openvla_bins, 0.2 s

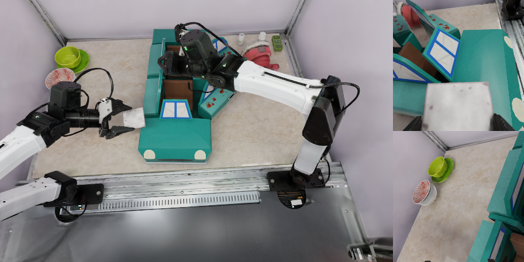R -97 -221 703, -71 -31 64, 69 -13 71, 41. L -219 -39 712, 85 -1 53, 19 94 -28, 69. Camera 829, 0 -42 -91

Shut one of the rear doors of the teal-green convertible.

141 157 125 148 128 95 168 161 133 126 135 135 135 152
